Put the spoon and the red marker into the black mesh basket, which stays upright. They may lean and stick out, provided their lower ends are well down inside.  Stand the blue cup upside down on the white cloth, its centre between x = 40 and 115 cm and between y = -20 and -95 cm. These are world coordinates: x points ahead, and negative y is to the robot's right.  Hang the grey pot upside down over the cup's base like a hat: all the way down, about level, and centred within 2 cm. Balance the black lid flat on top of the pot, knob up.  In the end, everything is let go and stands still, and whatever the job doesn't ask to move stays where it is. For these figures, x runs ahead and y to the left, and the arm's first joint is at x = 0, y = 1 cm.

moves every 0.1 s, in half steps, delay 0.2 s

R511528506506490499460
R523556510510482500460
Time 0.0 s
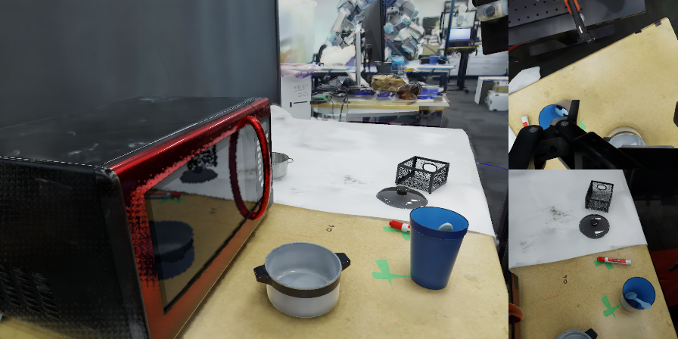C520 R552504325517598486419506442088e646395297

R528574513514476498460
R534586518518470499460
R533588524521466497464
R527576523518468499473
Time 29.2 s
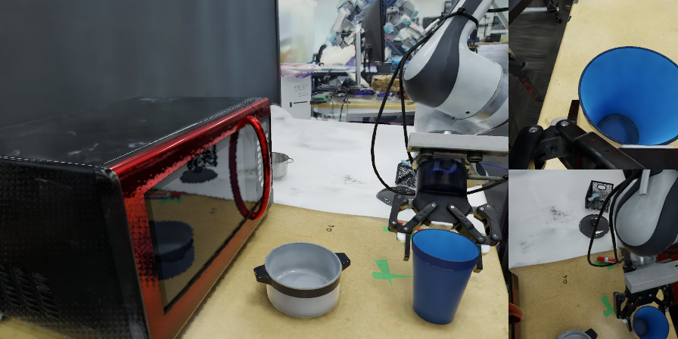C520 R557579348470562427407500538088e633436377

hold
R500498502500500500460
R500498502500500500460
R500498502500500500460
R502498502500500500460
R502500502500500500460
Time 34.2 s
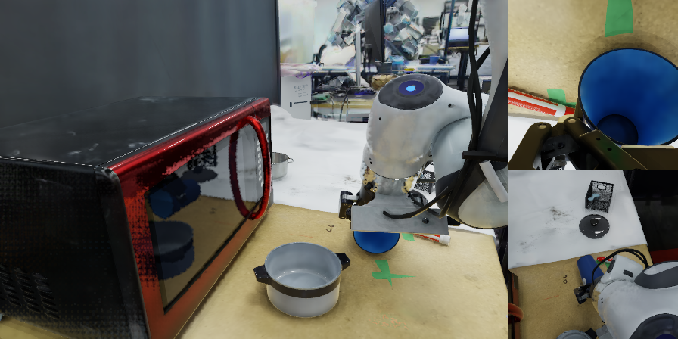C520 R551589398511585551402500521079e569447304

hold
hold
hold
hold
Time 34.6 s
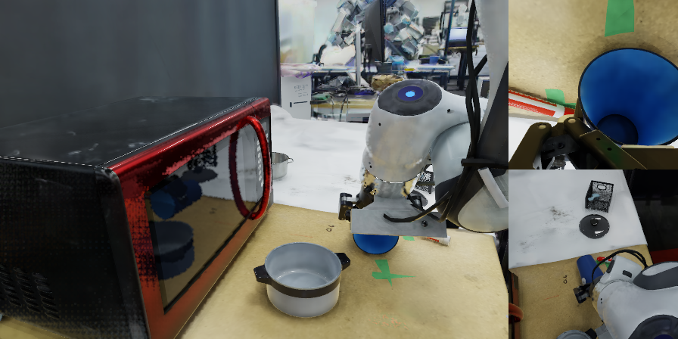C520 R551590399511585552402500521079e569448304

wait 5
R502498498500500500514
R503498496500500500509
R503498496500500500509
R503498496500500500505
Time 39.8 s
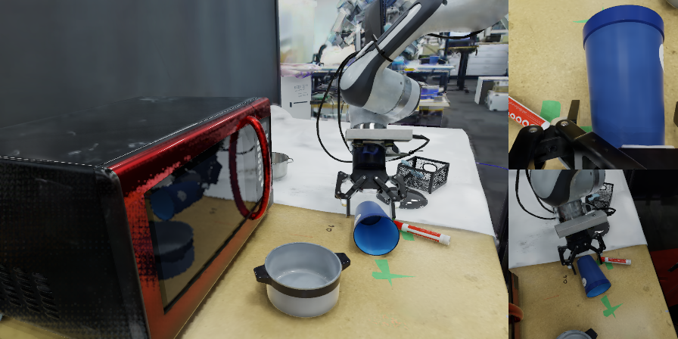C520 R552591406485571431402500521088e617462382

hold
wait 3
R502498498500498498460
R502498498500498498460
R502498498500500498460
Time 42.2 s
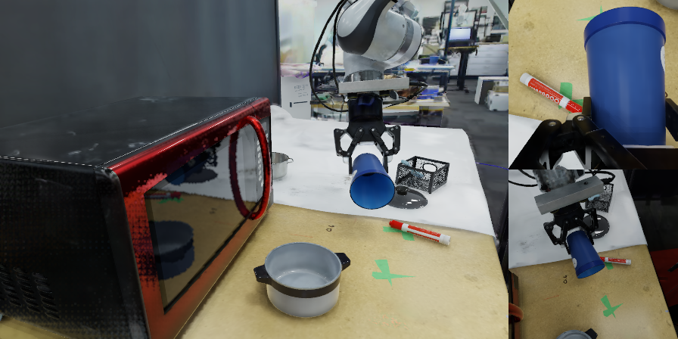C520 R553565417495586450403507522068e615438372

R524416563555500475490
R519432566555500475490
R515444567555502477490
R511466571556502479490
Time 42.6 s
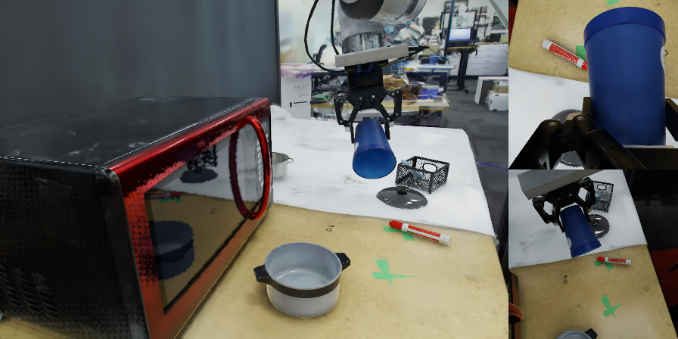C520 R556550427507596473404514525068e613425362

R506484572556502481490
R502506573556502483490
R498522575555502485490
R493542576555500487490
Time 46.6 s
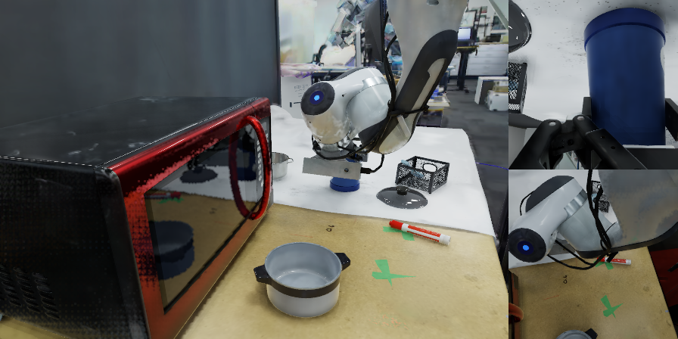C520 R556578472538562569412500548068e579461352

R501496494
R503494494
R505496495
R507496495
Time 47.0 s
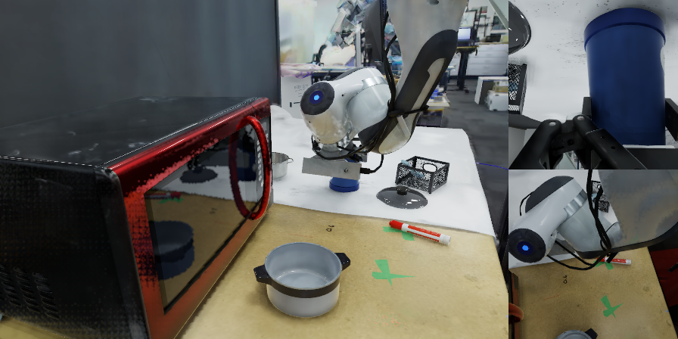C520 R556578471537562569412500548068e579461352

R507498495
R505500497
hold
hold
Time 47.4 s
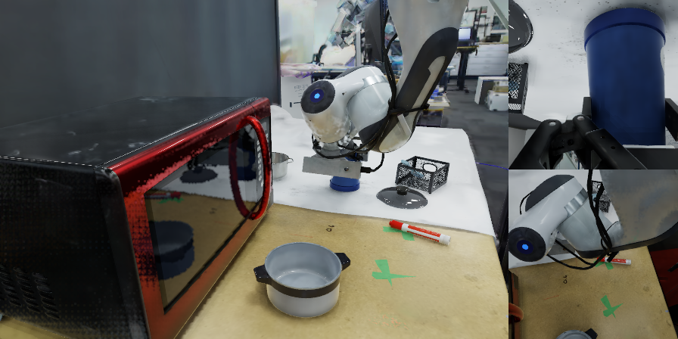C520 R556577471538562569412500548068e579460352

hold
hold
hold
R500498500500500500520
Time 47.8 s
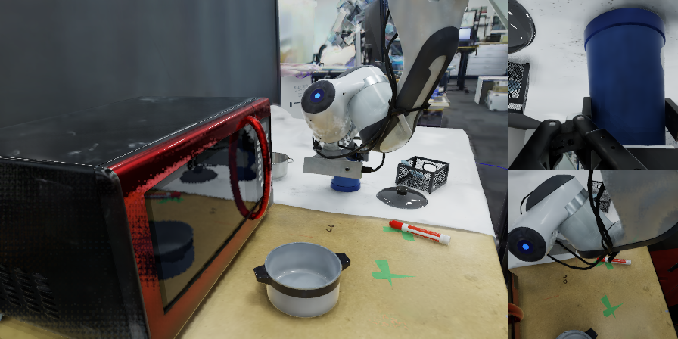C520 R557577471538562568412500548068e579460352

R500498500500500500520
R500500500500500500520
R500500500500500500514
R500500500500500500506
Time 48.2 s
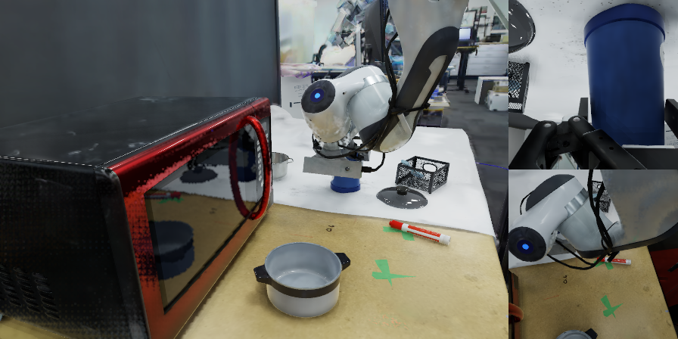C520 R556577471538562568412500548078e579460352

R500502498
R500502498
R500502500
R500500500
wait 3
R486464473
R472428449
R473398420494494499460
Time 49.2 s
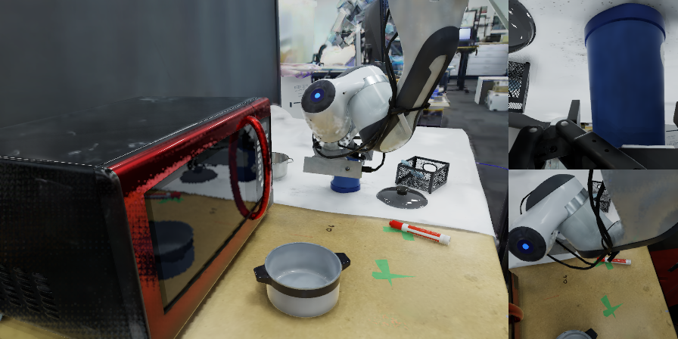C520 R556577471538563568412501548088e579459351

R484376402486488498460
R515382399476480496460
R542396404468474497468
R556412408462468498477
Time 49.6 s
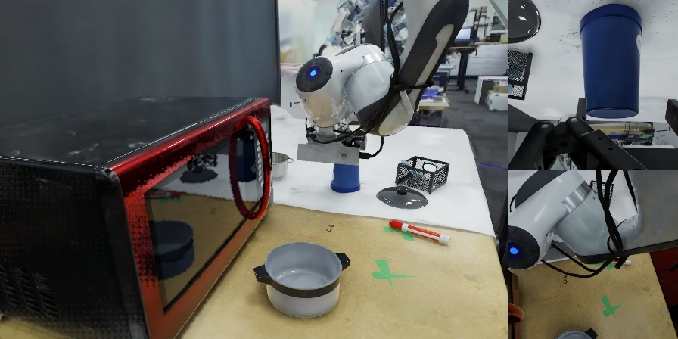C520 R550565462534565568410501543072e580448346

R560424409457464501486
R556428408455464501500
R551428411457464503500
R547426413457464503500
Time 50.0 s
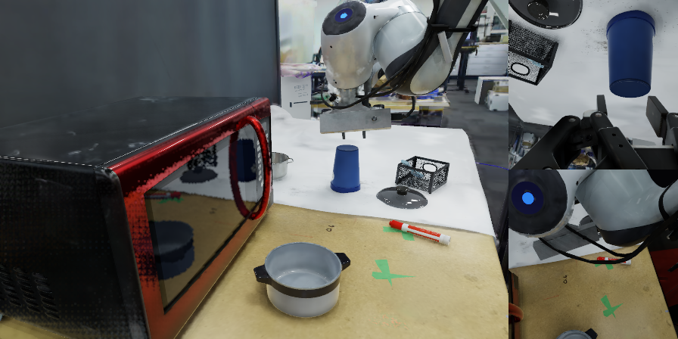C520 R555553450526575561405510528044e590427341

R545426412457464503500
R545432414459464503500
R544440416459464503500
R544458420461464502500
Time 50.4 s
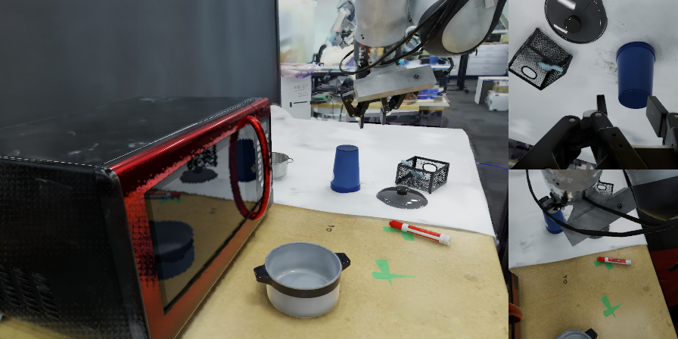C520 R561543438516586548401515506044e606412340

R545474422462464500500
R545500426464464498500
R544518430466462496500
R541542436468462497500
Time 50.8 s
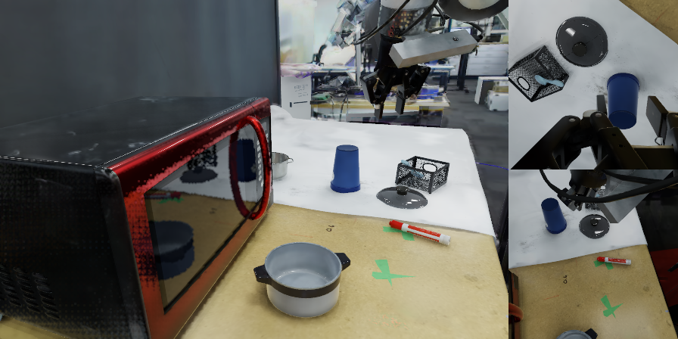C520 R566537427507594533402514483044e619404336

R538558439468462497500
R533572449472464497500
R527582458474466498500
R519580473480472499500
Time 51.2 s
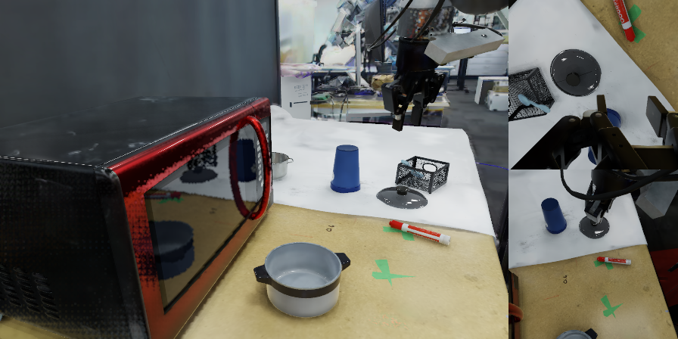C520 R571542416504598518409511459044e623403335

R513590480482474501500
R509596485484476501500
R508596487486478502500
R505578497489486502500
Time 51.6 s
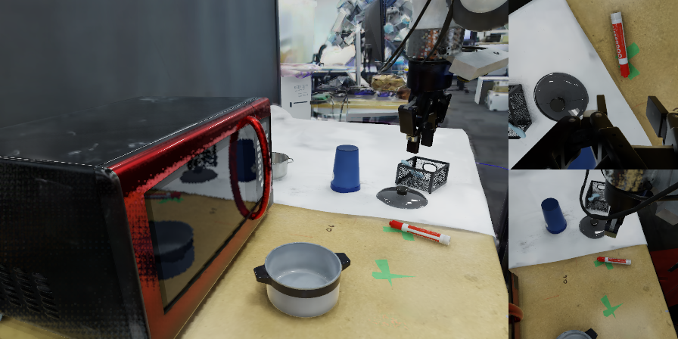C520 R575552409504600508419508442044e622405339

R502568500489488502500
R500558502491490503500
R499552506491492503500
R496548510493494503500
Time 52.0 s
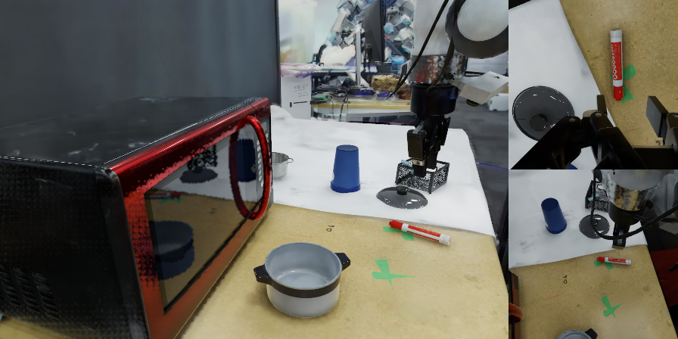C520 R577563404505600503427505432044e620409345

R496544512493496503500
R495540515495498503500
R495538515495500503500
R495536517495502503500
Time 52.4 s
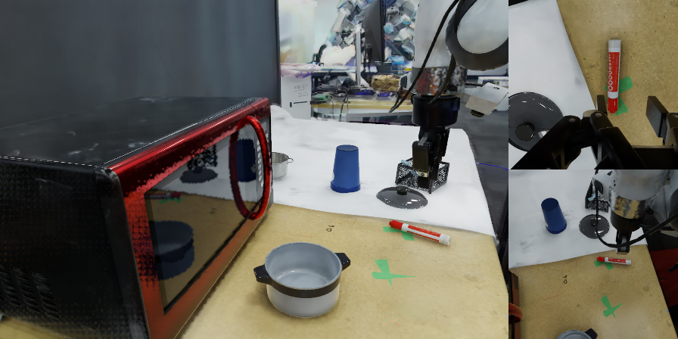C520 R578567402505600500432503427044e619411348

R495536517495502503500
R495534517495502503500
R493528519
R493524519497504504500
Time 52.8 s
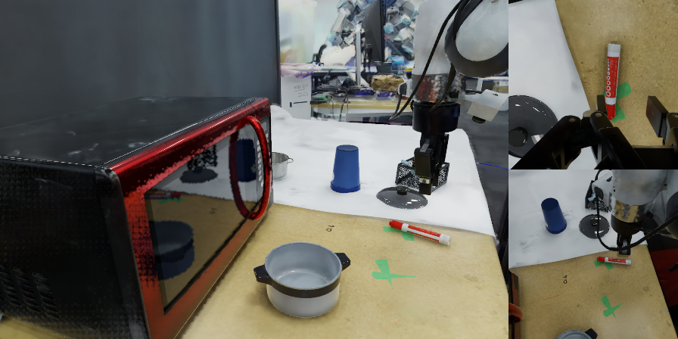C520 R578570401505600498434502425044e618412350

R492520521499506504500
R492518521499508504500
R492516521499508504500
R494516521499508504500
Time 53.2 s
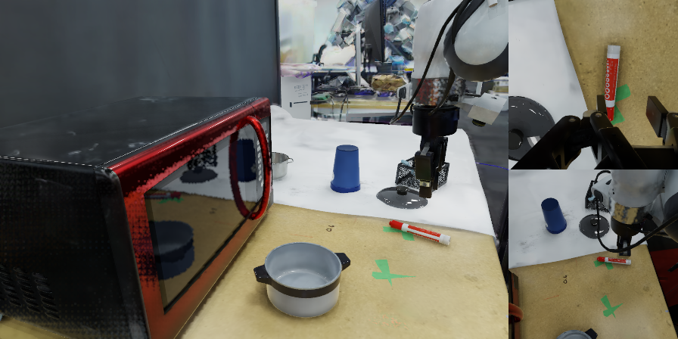C520 R578572401505600497435501424044e618413351

R495514519500506502500
R496512513
R497508506
hold
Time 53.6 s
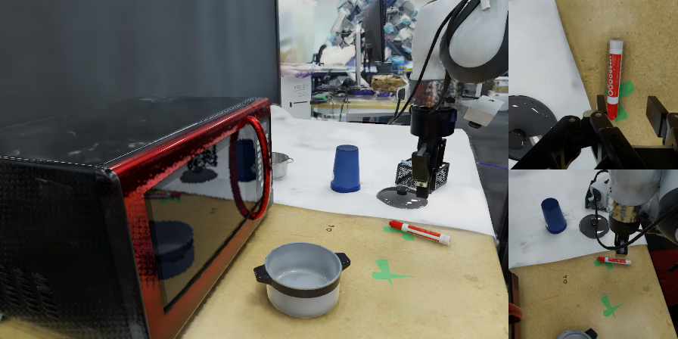C520 R578573403504600497433500426044e618414353

hold
R500496498
R500494498
R500494498
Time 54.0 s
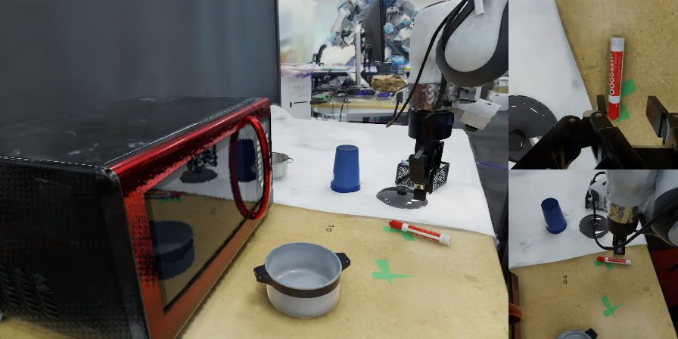C520 R577574404503600497433500426044e617416354

R500494498
R500494498
R500494498
R500494498
R500494498
R502496498
R502496498
R505498497
R505500497
R507500497
R507500497
R505500497
hold
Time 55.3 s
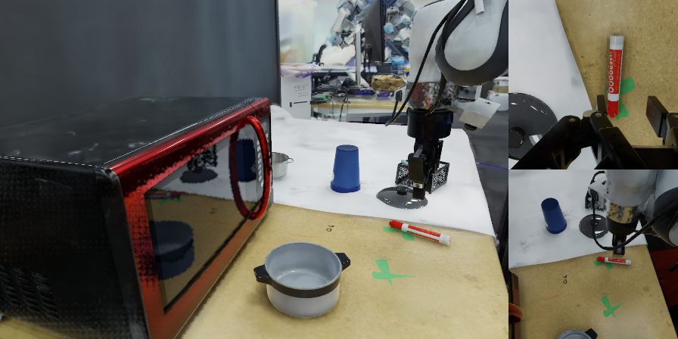C520 R577574404503600497433500426044e617415354

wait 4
R500530500
R500560500
R500584500
R496586501
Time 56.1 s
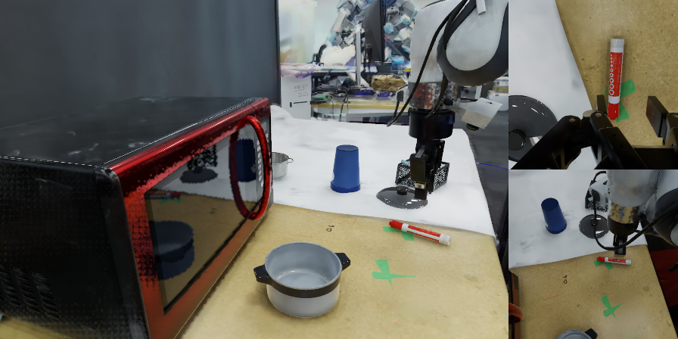C520 R578574403504600497433500426044e617416354

R493590505
R490582512
R487574516
R487566516
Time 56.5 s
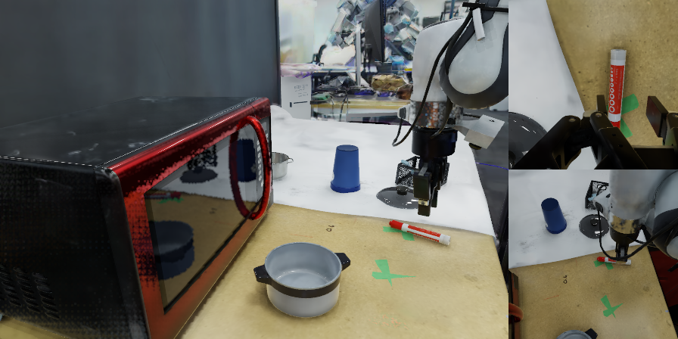C520 R579583401504600496433500426044e614421358

R488558514
R488552514
R488546514
R488544512
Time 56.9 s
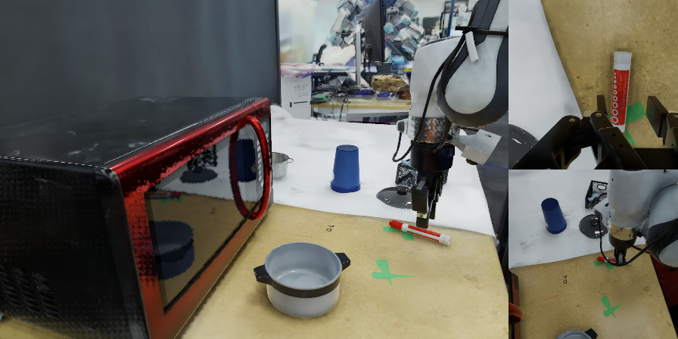C520 R579589402504600496433500426044e611426361

R488544512
R490544511
R490538511
R490532511
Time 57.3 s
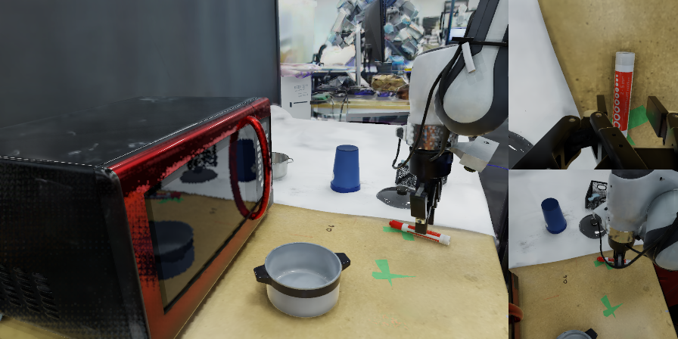C520 R579593402504600496433500426044e610428362

R488528510
R488524512
R490522509
R495516507
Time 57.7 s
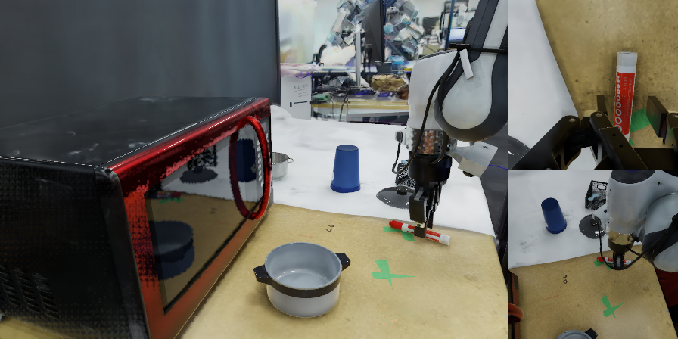C520 R579595402504600496433500426044e609430364

R497510504
hold
hold
hold
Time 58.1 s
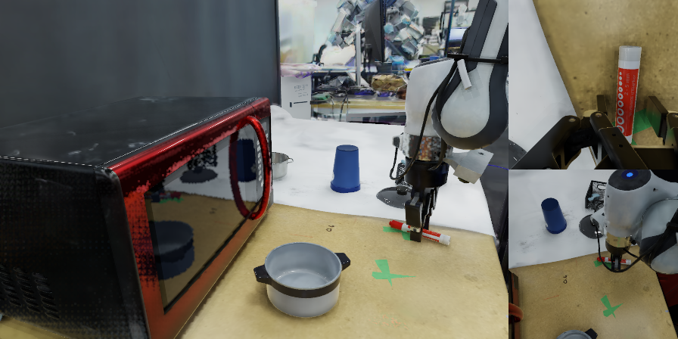C520 R578598403504600497433500426044e608433365

R502496498
R502496498
R502496498
R502496498
R502496498
R502496498
R502496498
R502496498500498500460
R502496498500498500460
R502496498500498500460
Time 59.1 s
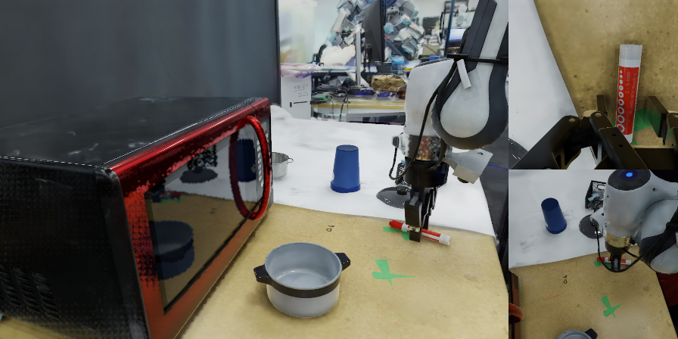C520 R578597403504600497433500426043e608433365

R503496496500498500467
R505498497498500500476
R505498495498500500483
R505498497498500500483
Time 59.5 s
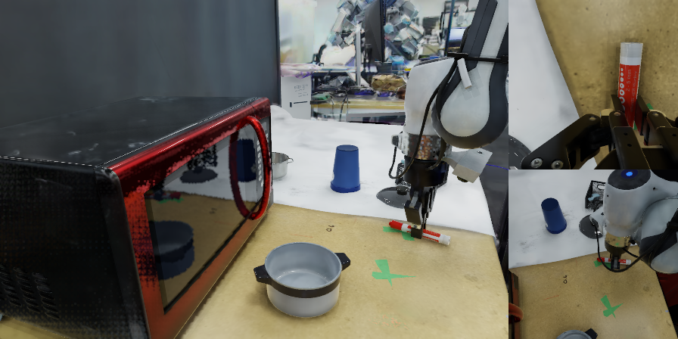C520 R578597404504600498433501426017e608432365

R503498496498500500483
R503498496
R503498496
R503498496
R501498496
R509460510499492496490
R518422523498484489490
R531410546499474482490
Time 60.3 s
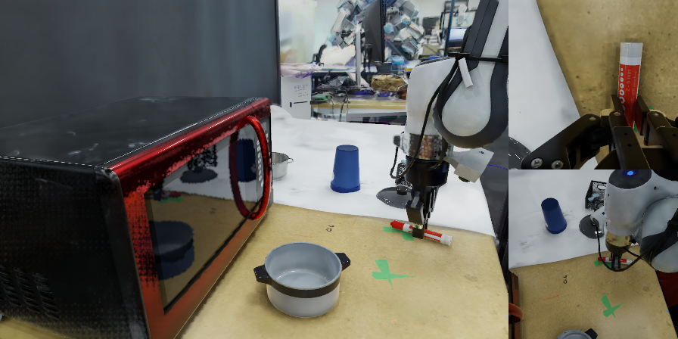C520 R578597403504600497433500426017e609432365

R542410564498466477490
R537436557499470480490
R538452561500468478490
R538464565500466476490
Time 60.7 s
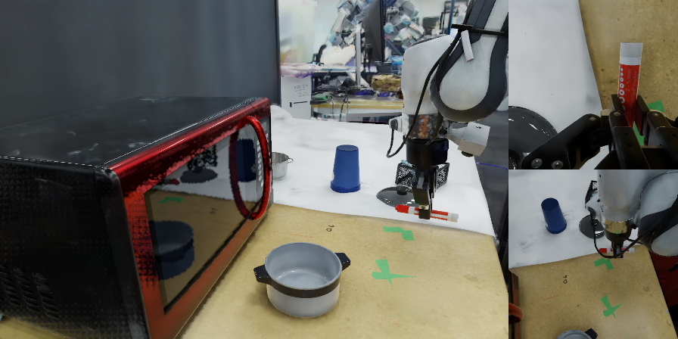C520 R583586408512599496442504419017e612425361

R527474557499470480490
R528470565500468478490
R529464572498464475490
R522470560499470480490
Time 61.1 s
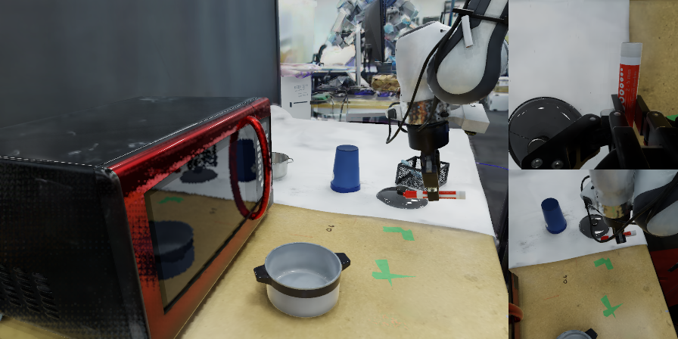C520 R590581416523597498454508411017e613423360

R523466569500468478490
R526464573500462474490
R518472560502470478490
R517472566502466478490
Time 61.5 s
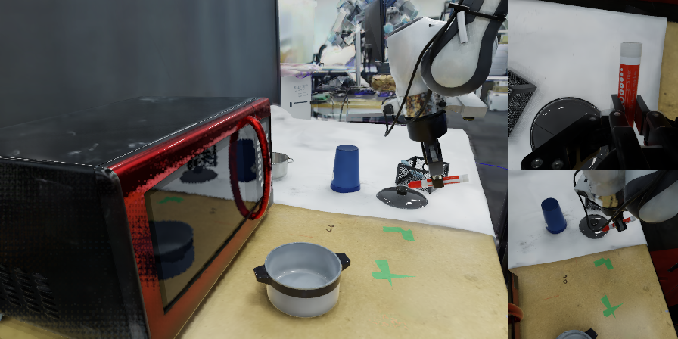C520 R596576424533594500469511406017e613423360

R521472570500462476490
R527472582501456472490
R528472588501454470490
R525480591501452470490
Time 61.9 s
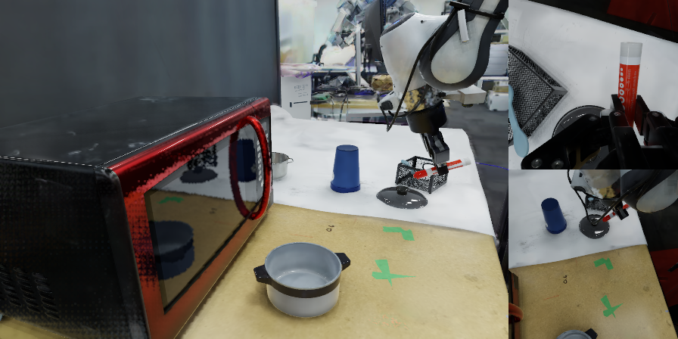C520 R602571432543590507486514402017e612423359

R521486591501452468490
R517492590501450470490
R514496589501450470490
R512496589503450470490
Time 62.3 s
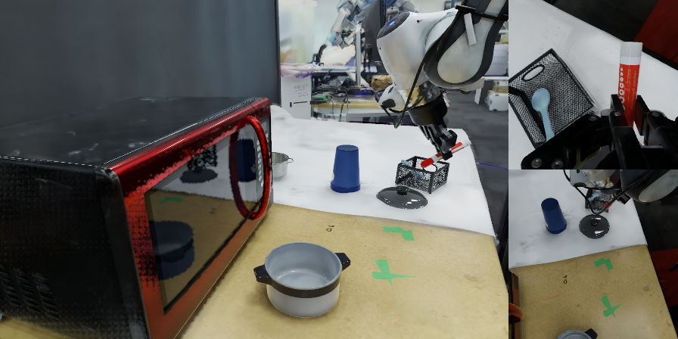C520 R609566443552583518510514402017e611424360

R512498589503450470490
R507498590503448472490
R505500590503448472490
R500502587502450476490
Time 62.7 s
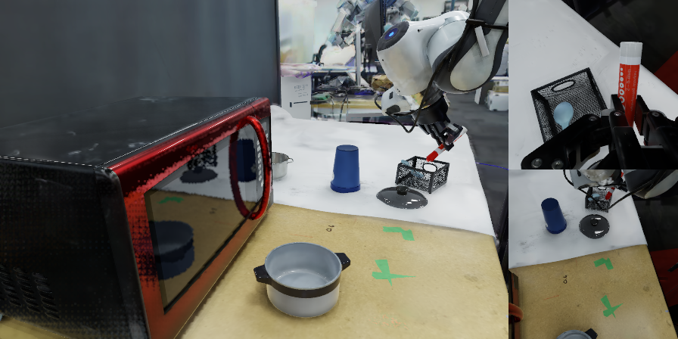C520 R615563453559575531534511407017e609426361

R497506579501454480490
R490508569501460484490
R483510552500470488490
R478510545502474490490
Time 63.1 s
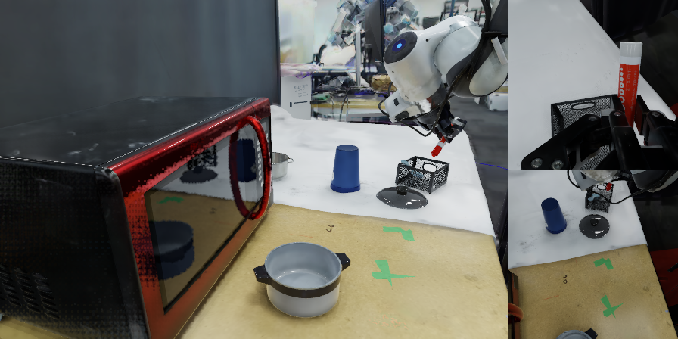C520 R620561463560567544554506416017e608429362

R475510542501476492490
R475510540501478494490
R477510539501478494490
R479510539501480494490
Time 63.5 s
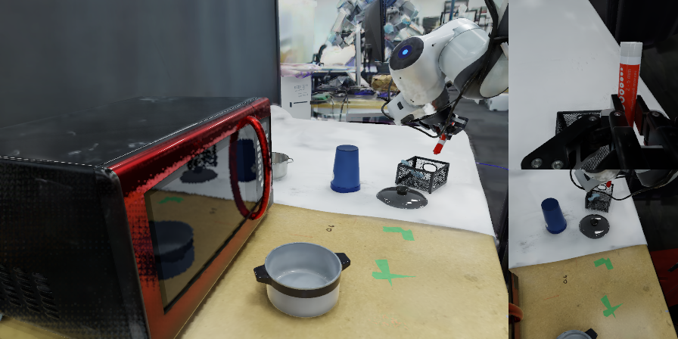C520 R622560467559563550563503422017e607430363

R479510539501480494490
R478510537499480494490
R472512532498482498490
R471512526500486500490
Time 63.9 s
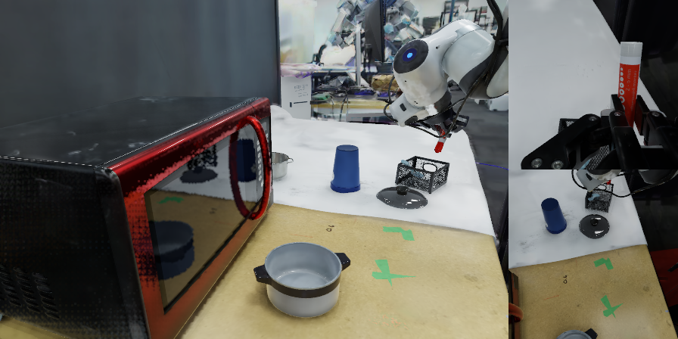C520 R623560470559561554567501426017e607431363

R470512521500488500490
R468512519500490500490
R469514517500490502490
R469514517500492502490
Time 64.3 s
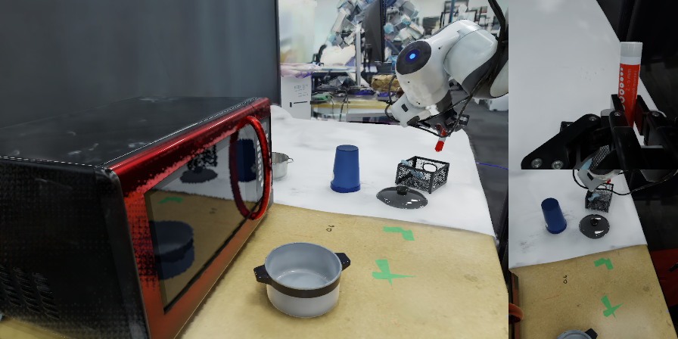C520 R624560471558560555569500428017e606432363

R475512516500492500490
R484510512
R493506507
R499502504
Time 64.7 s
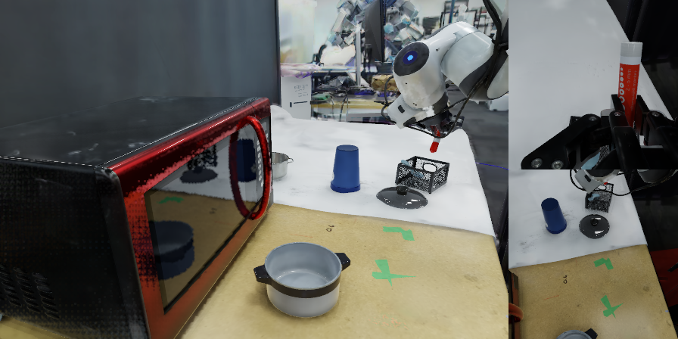C520 R620561473556560557572500430017e605433363

hold
R502498498
R503498496
R501498496
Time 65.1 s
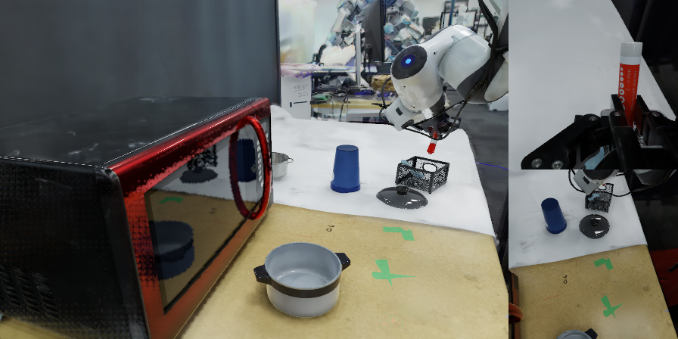C520 R619562474555560558573500431017e604435364

R501498496
R501498496
R501498496
R501498496
R501498496
R501528496
R501556496
R501578496
R500574500
R499572506
R496564512506502503490
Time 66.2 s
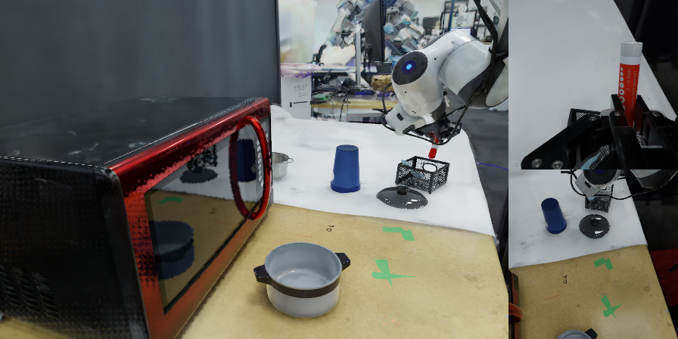C520 R620566473555561557573498432017e603437365

R496558513506502503490
R494552513506502503490
R494546513506502503490
R496540512506502503490
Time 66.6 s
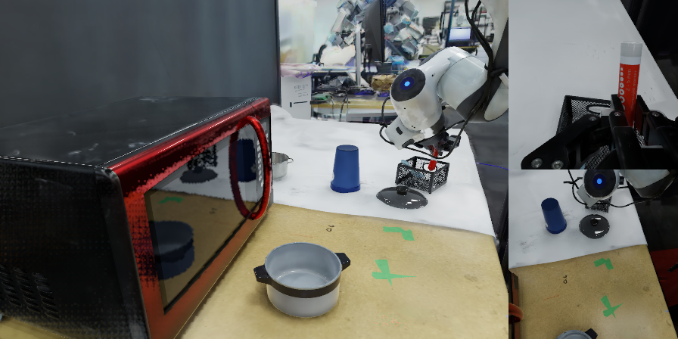C520 R620574472556561557573497431017e601443367

R496536512506502503490
R496534512505502505490
R496534510505502505490
R496532510
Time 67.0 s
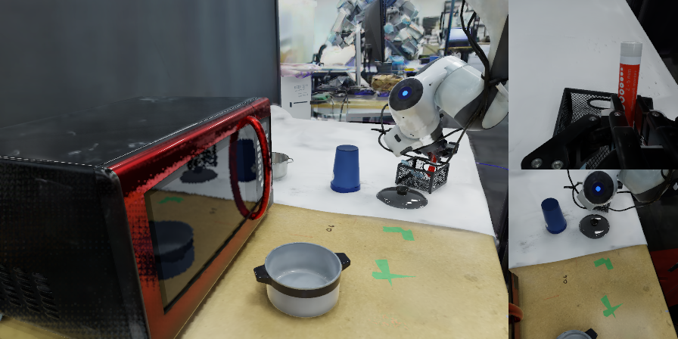C520 R620578472556560557573497431017e600446368

R496526510
R496522510
R496518510
R497514508
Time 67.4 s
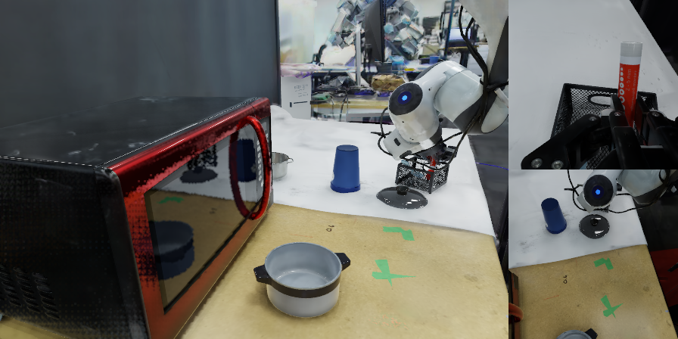C520 R620581473556561557572498431017e600448369

R497514508
R497514508
R499512508
R499510506
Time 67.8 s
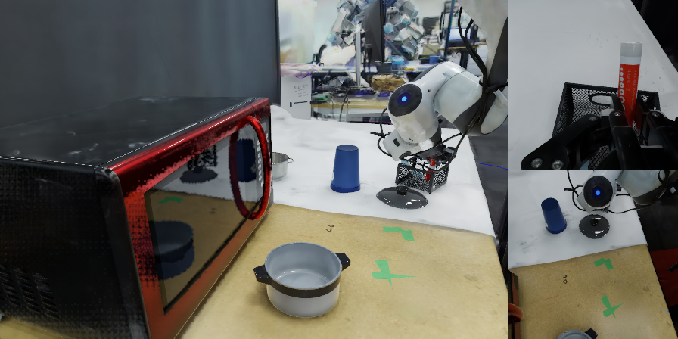C520 R620581473556561557572499431017e600449369

R499504504
hold
hold
hold
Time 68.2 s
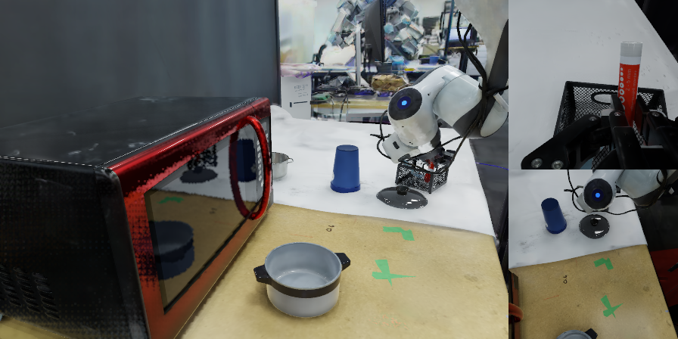C520 R620583474555560557572500430017e600450370

hold
hold
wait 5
R500498498498500498514
R500498498498500498511
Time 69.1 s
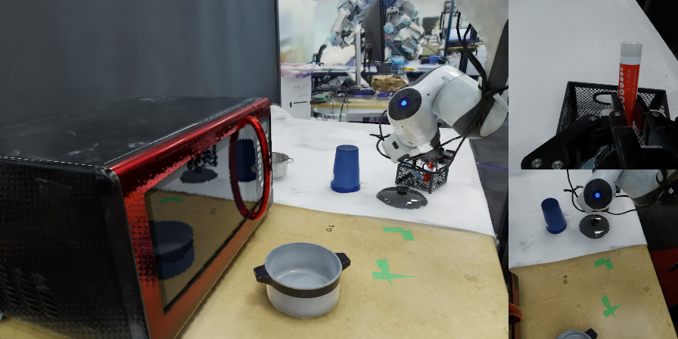C520 R620583474555560558572501431017e600451370

R500498498498500498511
R500498498498500498505
hold
hold
